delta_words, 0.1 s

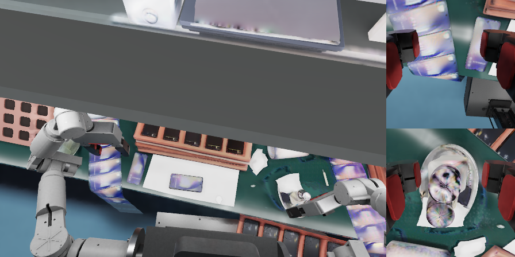R 510 1104 111, -1 100 0, -93 -1 -36, 106. L -353 1031 346, -1 100 2, 100 1 -7, 106. Camera 1171, 1 91 41, 100 -2 0

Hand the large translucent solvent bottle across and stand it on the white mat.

R down 2 near 1 tipaway 0 close 49 L tipaway 0
